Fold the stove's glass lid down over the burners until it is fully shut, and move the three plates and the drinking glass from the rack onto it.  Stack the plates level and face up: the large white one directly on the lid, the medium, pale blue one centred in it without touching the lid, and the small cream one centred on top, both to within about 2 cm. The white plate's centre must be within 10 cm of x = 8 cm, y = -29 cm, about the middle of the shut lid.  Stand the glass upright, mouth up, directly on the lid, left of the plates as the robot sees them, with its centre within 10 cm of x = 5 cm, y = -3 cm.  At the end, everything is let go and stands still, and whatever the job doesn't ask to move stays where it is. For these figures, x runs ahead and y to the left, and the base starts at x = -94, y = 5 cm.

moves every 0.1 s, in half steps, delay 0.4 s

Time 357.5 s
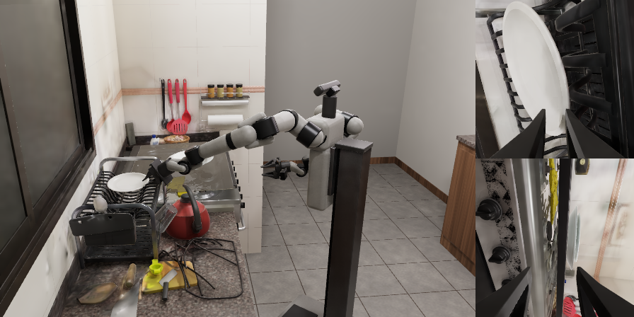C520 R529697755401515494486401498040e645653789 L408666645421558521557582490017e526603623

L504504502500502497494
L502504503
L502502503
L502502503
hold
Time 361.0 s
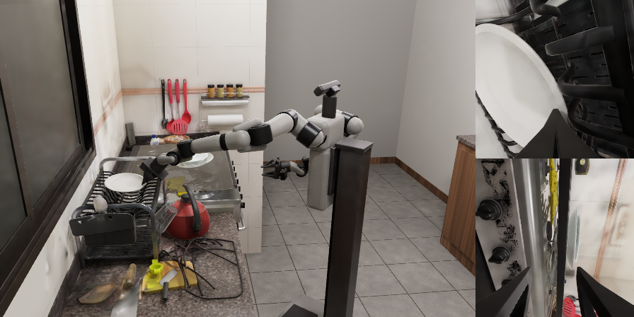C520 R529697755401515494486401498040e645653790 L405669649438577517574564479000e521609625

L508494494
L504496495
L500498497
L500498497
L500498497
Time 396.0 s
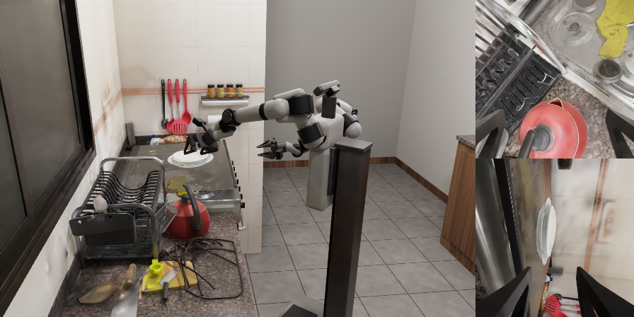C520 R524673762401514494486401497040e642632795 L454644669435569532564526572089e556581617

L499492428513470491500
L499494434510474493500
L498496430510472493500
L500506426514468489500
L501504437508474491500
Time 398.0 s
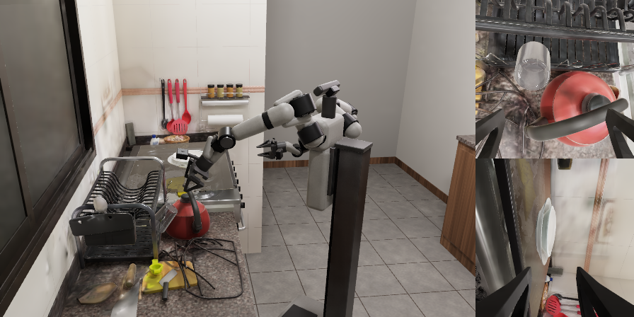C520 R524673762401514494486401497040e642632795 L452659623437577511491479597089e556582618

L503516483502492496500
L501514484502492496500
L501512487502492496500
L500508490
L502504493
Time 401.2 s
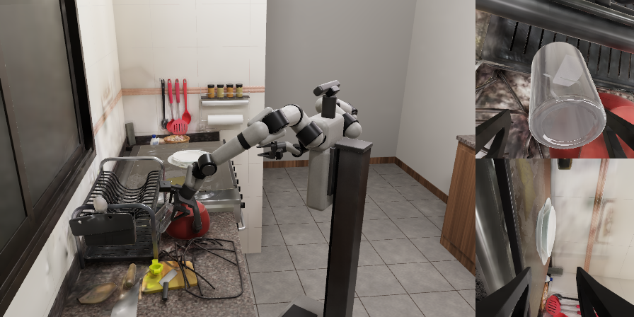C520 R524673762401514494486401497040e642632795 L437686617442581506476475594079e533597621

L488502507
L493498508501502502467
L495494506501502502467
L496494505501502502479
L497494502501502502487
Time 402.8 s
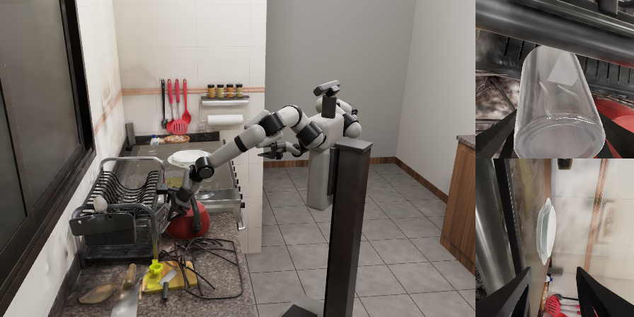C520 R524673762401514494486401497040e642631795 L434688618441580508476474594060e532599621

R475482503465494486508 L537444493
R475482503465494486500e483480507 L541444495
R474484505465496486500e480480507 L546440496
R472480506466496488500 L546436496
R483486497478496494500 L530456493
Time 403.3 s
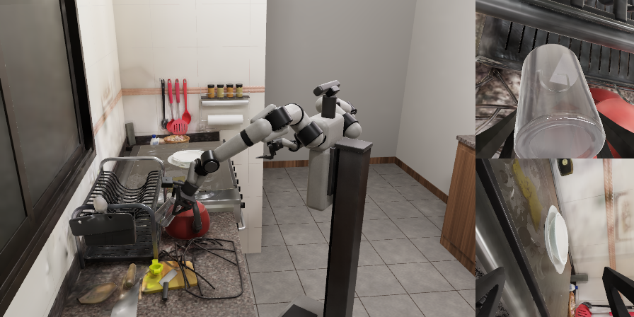C520 R519670762403521486476406524088e640630796 L440681619441580509478473594060e538593620

R484488502481496494500 L526454495500500500490
R483488500474496492500 L532446503501502502490e551486488
R481486504478496494500 L528444504e551488488
R482488503477496492500e482484503 L519436506502502506490
R481488501473496490500e480484503 L522432513504506505490
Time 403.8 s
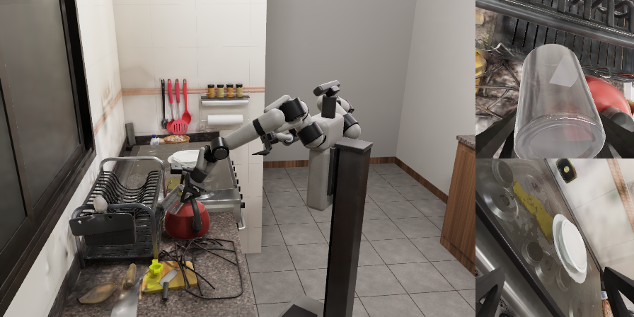C520 R514667763406525477466418547088e637627798 L448668619441580509478473594060e549586618

R483484500478496491500 L518436514502506506490
R482484499477496492500 L510434517503508510490
R480484503471496491500 L510440534506512508490
R482486503477496492500 L506448535506512508490
R483488500477496492500 L500454544508514511490
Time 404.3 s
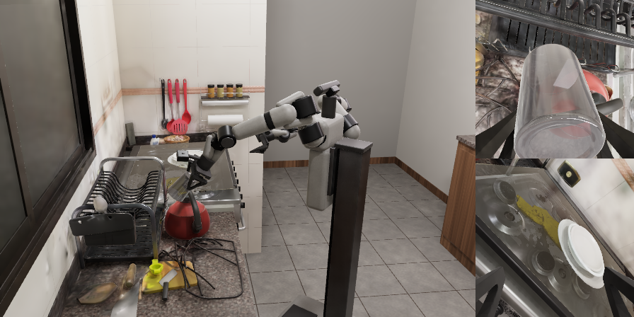C520 R510664764409527469459433562088e634626798 L454655621439578513482470594060e559583616

R480486500473496490500 L501464556509518513490
R482484503478496494500e484494502 L500470554508516511490
R484484502478496494500e484494502 L496478555508516511490
R483486500477496492500 L490480564511516514490
R483488497474496492500 L490484574512518516490
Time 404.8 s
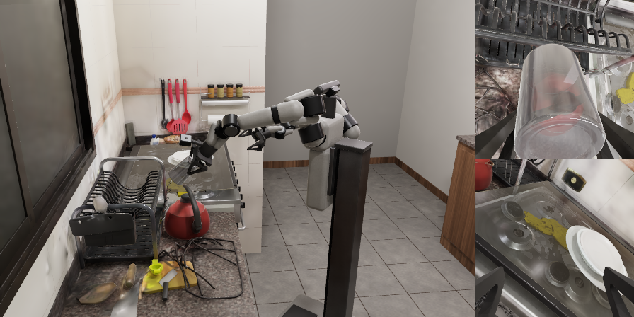C520 R506662764412526460453452574088e631627799 L455643629435572523494465593060e565581616

R481486501475496493500 L491490579511520514490
R482488503476496491500 L488492578511522514490
R482490503476496491500 L488492581511522514490
R482488503476496491500 L487490584512520516490
R482488503474498492500 L488490585512520516490
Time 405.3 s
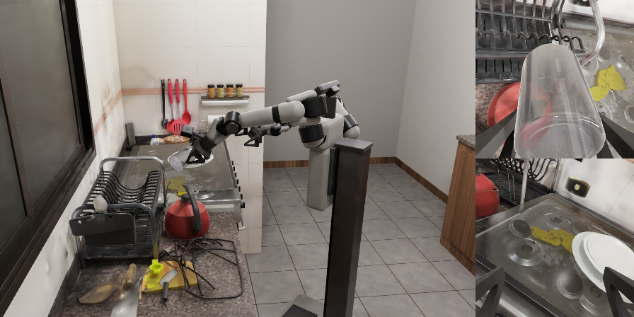C520 R502658764415522453448471580088e627627800 L453638644431562538512458590060e566582615

R481488501474498492500 L490490584512522516490
R483488500474496492500 L492492583511522514490
R481488501474496492500 L494494584512522513490
R482490503476496491500 L495498581512522513490
R482490503474496489500 L500500582511522514490
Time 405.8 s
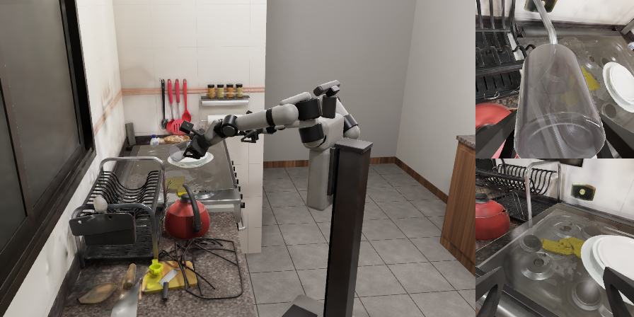C520 R497655765418518446444493583088e624630800 L450637662432549554532454582060e561584615

R482488503473496490500 L503502582511522514490
R481484501474496492500 L506502580512522513490
R483486500474496492500 L509504580512522513490
R481486501474496492500 L514506579513522515490
R482486503477496492500 L517506577512520513490
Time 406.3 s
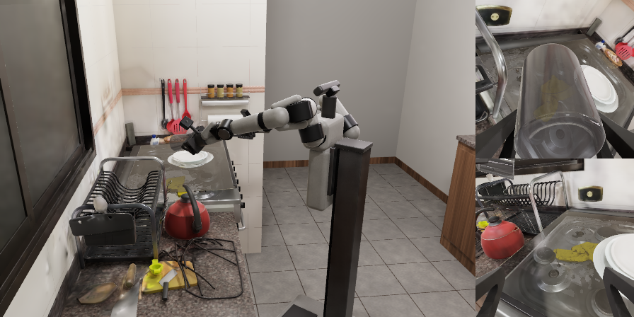C520 R493653765421511440442518580088e619633800 L448635682439534571554453569060e553587616

R484484502474496492500 L520508577512522513490
R481484501473496490500 L521506579511522514490
R481484501475498493500 L519508573509520513490
R483484500475496493500 L521508572512520513490
R483482500474496492500 L521508576513522515490
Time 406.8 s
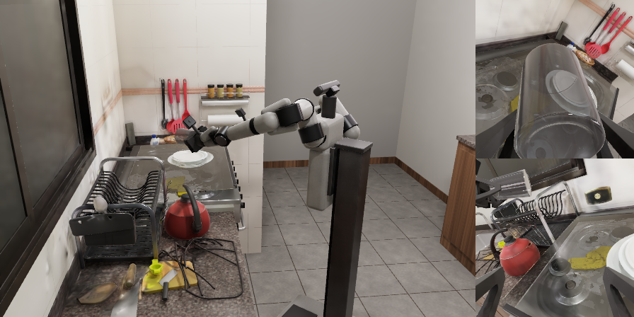C520 R489651766423504436442537573088e615635800 L449636698448521583570454555060e545590618

R484484505476496491500 L521510572511522512490
R482482503474496492500e478518494 L517508570511520512490
R480480503472496493500e475520493 L516502573512520516490
R481484501474496495500 L519500573512520516490
R484492499474496492500 L521504572512522513490
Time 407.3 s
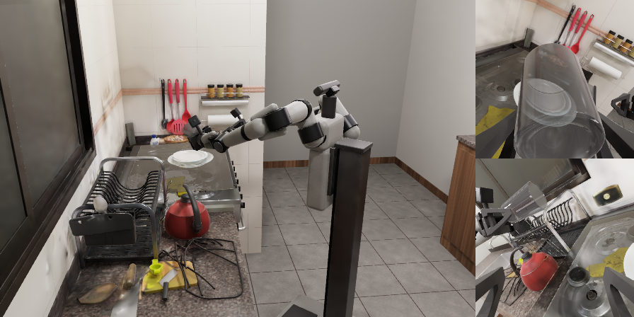C520 R485648766425497434444557561088e610638799 L454637716462507592584460537060e535595621

R483488500473496490500 L518504571513522515490
R482484503474498492500 L519502570513520515490
R485486503477498492500 L520504565511518512490
R487488502481498494500 L516500555510516510490
R488492504485498493500 L510496544509512508490
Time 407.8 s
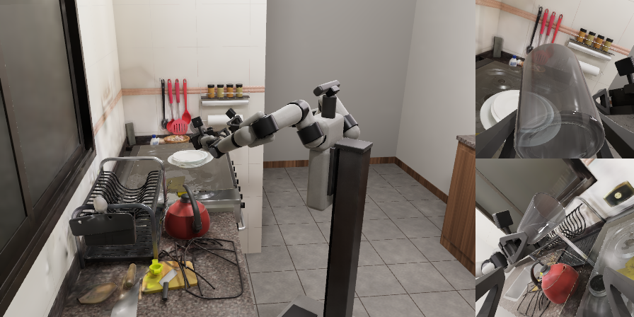C520 R481645767426487434447572545088e604641797 L458639732479495598593469519060e525604627

R490490503488498497500 L512496536508510507490
R491490504490500497500 L510498530508508507490
R494490505492500499500 L508496524506506505490
R495494504493500498500 L506494518505504504490
R491492504489500496500 L506492511
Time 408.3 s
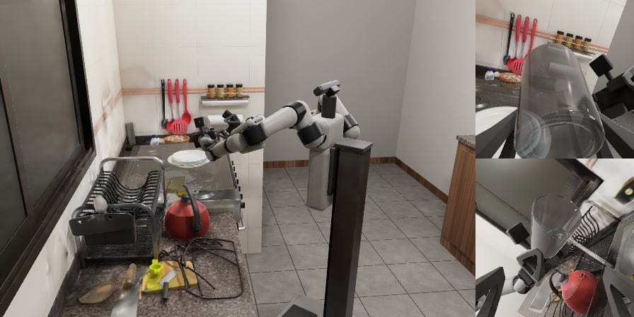C520 R478643767427481435451582531088e600642796 L461641745493487599597477504060e517612634

R488488504484498495500 L501492504
R486486505481498494500 L501494502
R485486503481498494500 L501492502
R491490502489498496500 L502492503
R496494501 L502492503
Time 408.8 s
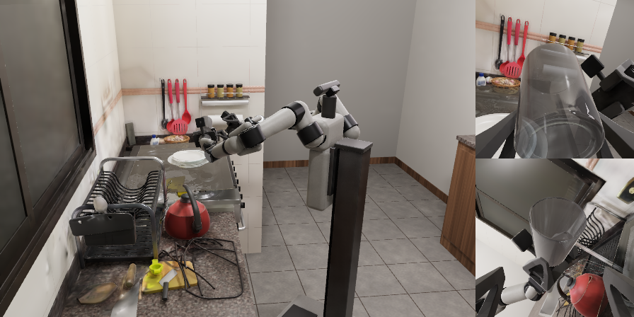C520 R476642768426477436453585524088e598643795 L462641749497485599598480500060e515615637

R500494503e499508498 L502492503
R499496506 L501494502
L500496500
R500506497
hold
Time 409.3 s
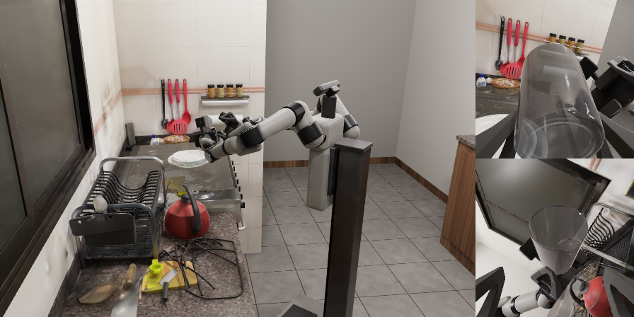C520 R474640768427474437456589514088e595643794 L462641749497484599598480500060e515615637

hold
hold
hold
hold
hold
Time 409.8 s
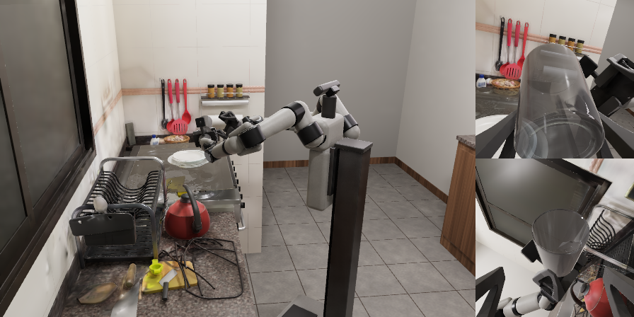C520 R474639768427473438456588514088e595644794 L462641749497484599598480500060e515615637

R483498480
R467498462
R458494454
R462494459
R475492476
R480488483
R478492484
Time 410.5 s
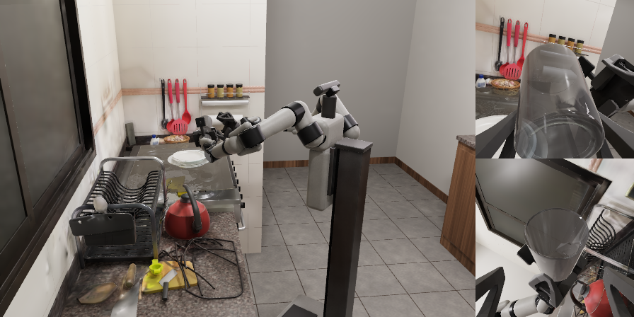C520 R470640764427473438456589514088e592645792 L462641749497484599598480500060e515615637

R478494484
R487494485
R488494491
R488496494
R487494490
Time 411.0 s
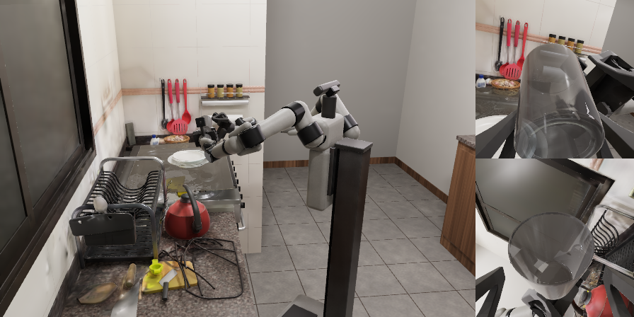C520 R464639759427473438456589514088e586645789 L462641749497484599598480500060e515615637

R486492488
R487494490
R488496491e490504493
R492498496500502500465e494506495
R496496498500502500465
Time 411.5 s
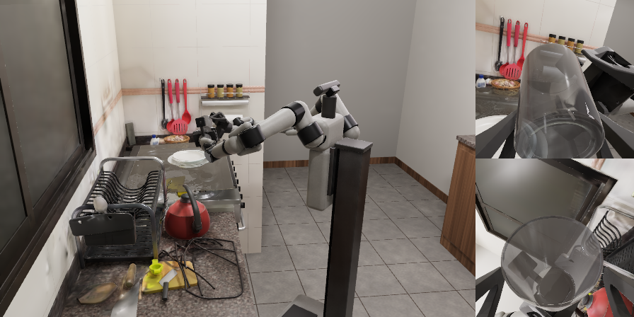C520 R461637756427473437456589514088e583645787 L462641749497484599598480500060e515615637

R499496506500502500477
R499500506500502500487
R499498506500502500487
R499498506500500500487
R499498506
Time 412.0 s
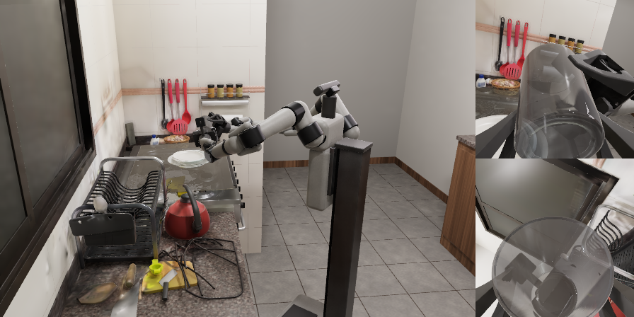C520 R460637753427474437456589514067e581645786 L462641749497484599598480500060e515615637

R498498504
R499498506
R499498506
R501498504
R500498503
R501500504
R500500503
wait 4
L500498500500500500529
L500498500500500500529
L500500500500502500523
R502490489 L502510499498502497505
R502486486 L503510500
R500488490 L500508500
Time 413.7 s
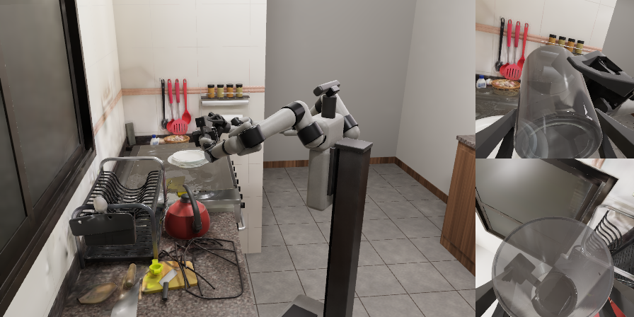C520 R459638755426474438457589514067e581645786 L462640749497483599598481500074e515615637

R500492493 L500508500
R500496497 L500504500
hold
L504506475
L506512448
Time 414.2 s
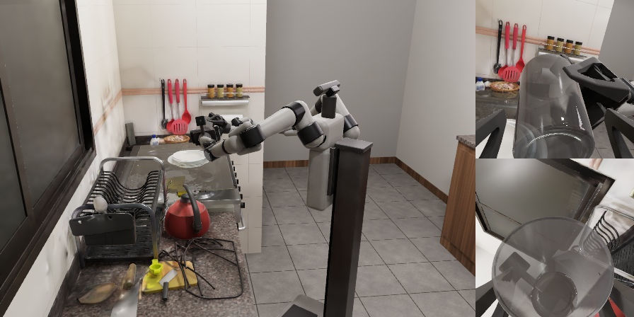C520 R460638755426474438457589515067e582645786 L462639749498483599598481498087e515615637

L505512426
L503510423
R497510492514502499490 L506496424
R494522485528502501490 L506488424
R494516485526502501490 L503486440
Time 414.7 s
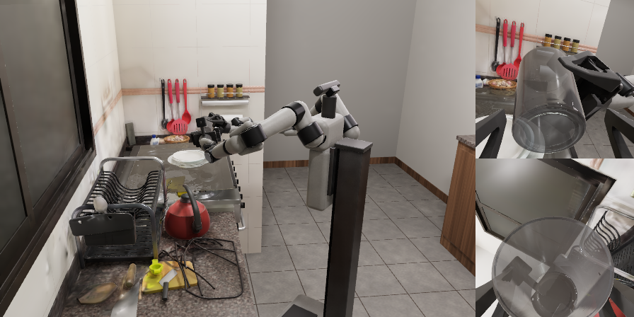C520 R460638755426474437457589515067e581645786 L464641744500484599598481497087e516613634

R495518486523502501490 L502482442
R493520488526502501490 L507476435
R494520485527502500490 L506474434
R493520488527502500490 L503474430
R492520486528502501490 L509468431
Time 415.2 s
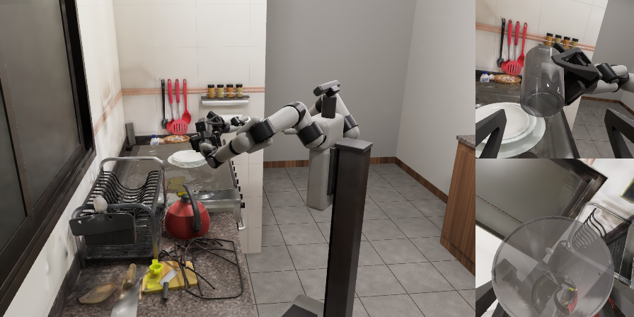C520 R459640752426483435456585528067e581643786 L465640727499484599598481498087e524607627

R493520488526502501490 L506470434
R492524486531502502490 L500480460
R490526480538502501490 L500490487
R491526477540504500490 L503496500
R488522474540502503490e488488491 L503496500
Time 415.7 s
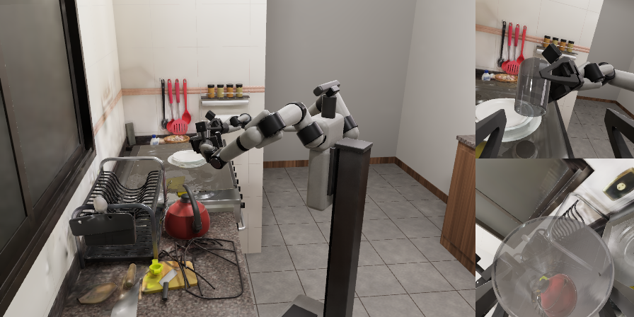C520 R457646749425500434456575549067e580639786 L467635710499484599598480498087e532599622

R488524474540502503490 L503496500
R491530474538502501490 L500496500
R491528474540502500490 L501496502
R489524476540502503490
R487522475540502503490
